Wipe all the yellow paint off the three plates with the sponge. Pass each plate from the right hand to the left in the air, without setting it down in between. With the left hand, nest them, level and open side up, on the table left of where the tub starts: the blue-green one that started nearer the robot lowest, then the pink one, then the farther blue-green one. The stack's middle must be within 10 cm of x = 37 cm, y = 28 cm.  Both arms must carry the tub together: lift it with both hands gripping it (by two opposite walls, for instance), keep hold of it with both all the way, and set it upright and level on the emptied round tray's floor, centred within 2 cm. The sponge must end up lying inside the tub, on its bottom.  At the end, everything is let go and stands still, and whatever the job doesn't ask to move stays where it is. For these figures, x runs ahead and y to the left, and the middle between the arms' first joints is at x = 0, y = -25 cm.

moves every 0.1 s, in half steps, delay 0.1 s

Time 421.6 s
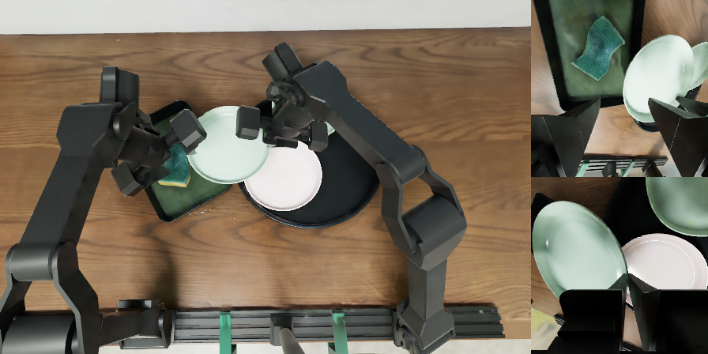C571 R498670331466594496594534499000 L456659317529594519580465549064

hold
hold
L504512504500500500460
L509522505500500500460
L512536508500498500473
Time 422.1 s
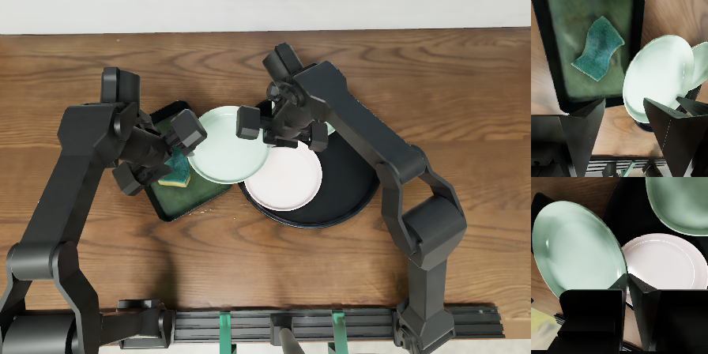C571 R498670331466594495594534498000 L457661318529594519581465548029

L515544511500498500495
L513538509500500500511
L507528507
L503514503
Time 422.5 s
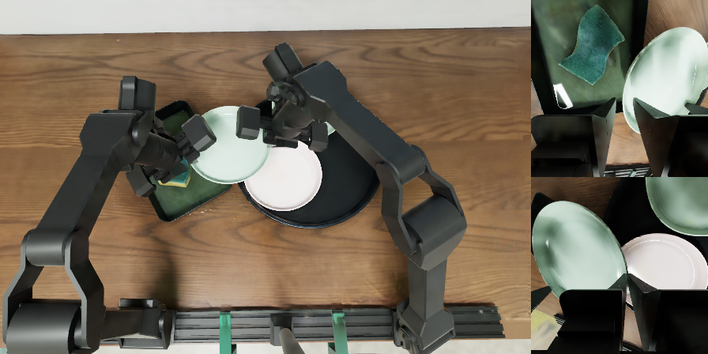C571 R498670331466594495594534498000 L460668319529594519580465548023

L500506500
hold
hold
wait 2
L500500500500500500477
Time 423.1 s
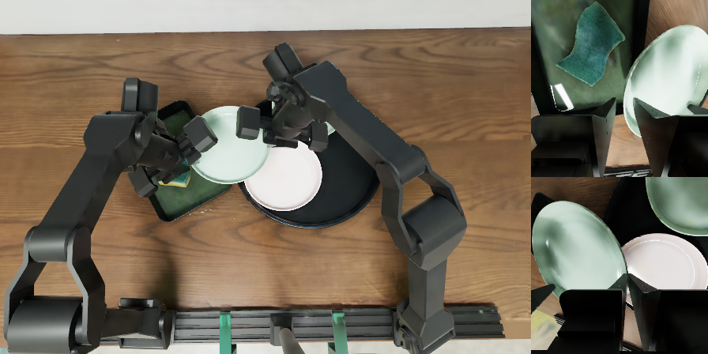C571 R498670331466594495594534498000 L460669319529594519580465548023

L500500500500500500477
L500500500500500500490
hold
hold
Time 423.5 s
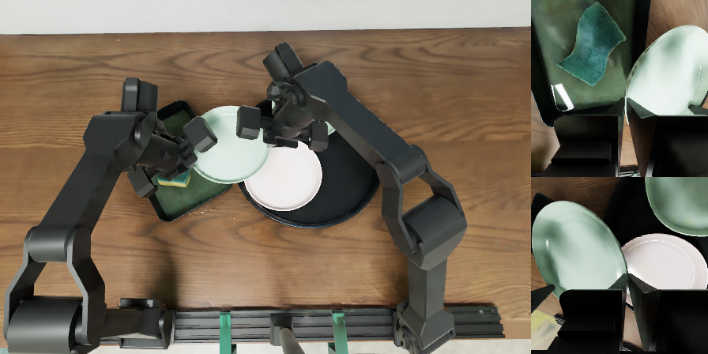C571 R498670331466594495594534498000 L460669319529594519580465548000

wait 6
R499502499500500500523
R499500501500500500523
R500500500500500500519
hold
hold
